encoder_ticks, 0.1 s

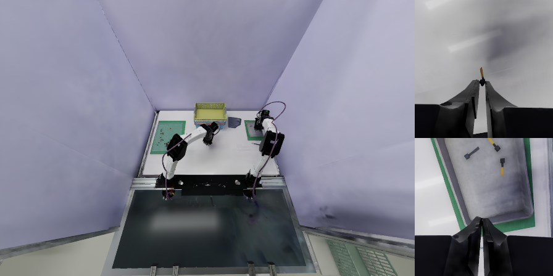R joints -17 116 93 -37 -1 -3, 456 -437 89, 49 -13 -86, -24 -97 1, 4. L joints -44 122 100 -54 -5 -25, 314 2 59, 23 -10 -97, -31 -95 2, 7. Camera -169 17 954, 52 -1 -85, -1 -100 1
1850,3366,3102,1628,2039,2018,4,1545,3441,3183,1433,1994,1759,7

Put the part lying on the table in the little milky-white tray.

1835,3403,3134,1648,2016,2000,1,1536,3480,3204,1431,1980,1746,2
